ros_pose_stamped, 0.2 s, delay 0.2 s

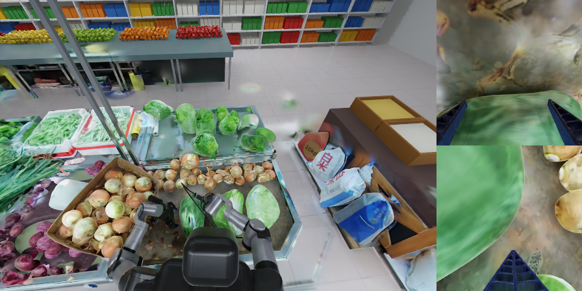R 537 44 79, 47 30 -83, 85 -42 32, 0. L 434 245 59, 21 -29 -93, 96 26 14, 103. Camera -65 -49 1292, 69 2 -72, 2 -100 0
right_pose: {position: {x: 0.5366, y: 0.0443, z: 0.0787}, orientation: {x: 0.793, y: 0.537, z: 0.289, w: 0.007}}
right_gripper: {position: 0.0000}
left_pose: {position: {x: 0.4336, y: 0.2445, z: 0.0586}, orientation: {x: 0.607, y: 0.773, z: -0.050, w: 0.176}}
left_gripper: {position: 0.1034}

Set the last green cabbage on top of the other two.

right_pose: {position: {x: 0.5365, y: 0.0442, z: 0.0736}, orientation: {x: 0.792, y: 0.538, z: 0.289, w: 0.008}}
left_pose: {position: {x: 0.4435, y: 0.2418, z: 0.0553}, orientation: {x: 0.609, y: 0.777, z: -0.038, w: 0.154}}
